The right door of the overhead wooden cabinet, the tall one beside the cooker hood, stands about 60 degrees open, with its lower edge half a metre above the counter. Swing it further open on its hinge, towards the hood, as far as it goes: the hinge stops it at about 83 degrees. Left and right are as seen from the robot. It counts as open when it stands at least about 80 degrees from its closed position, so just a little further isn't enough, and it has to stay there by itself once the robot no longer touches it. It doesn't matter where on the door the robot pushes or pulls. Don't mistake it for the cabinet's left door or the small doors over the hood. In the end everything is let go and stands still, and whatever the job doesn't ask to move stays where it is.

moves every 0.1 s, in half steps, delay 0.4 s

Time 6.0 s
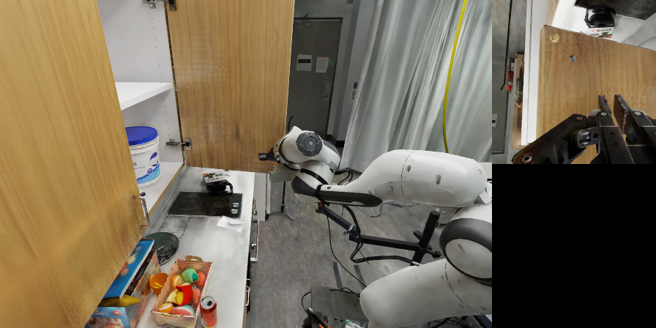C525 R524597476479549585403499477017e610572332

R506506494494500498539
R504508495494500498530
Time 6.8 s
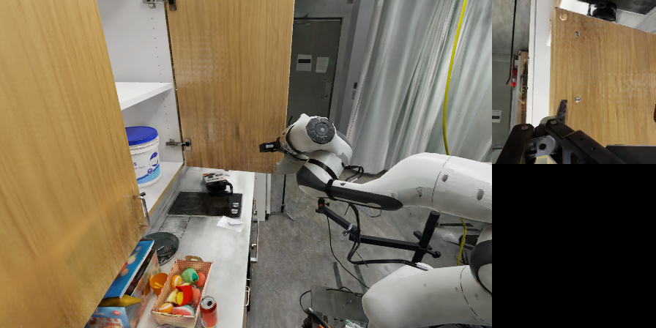C525 R527587467480549585402499478086e616575325

hold
hold
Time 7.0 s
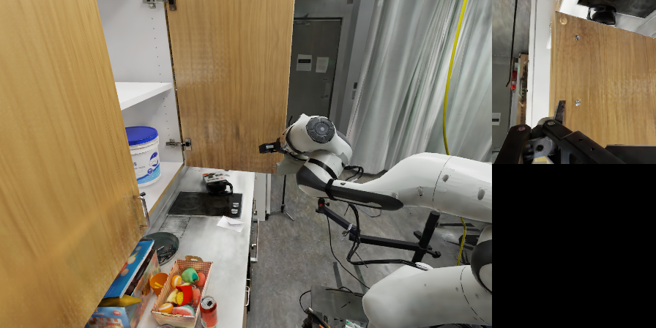C525 R527587467481550584402499478088e617575325

hold
hold
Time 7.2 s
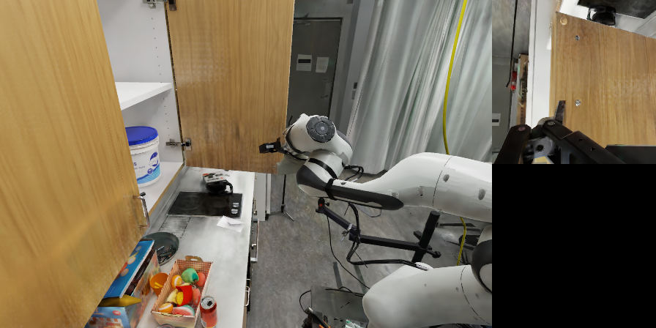C525 R527587466481550584402499478088e617575325

hold
hold
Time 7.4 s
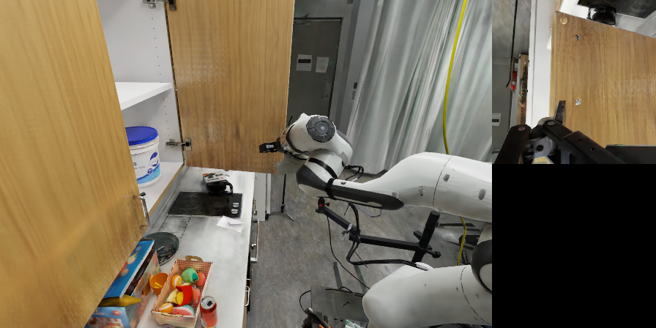C525 R527587466481550584402499478088e617575325

hold
hold
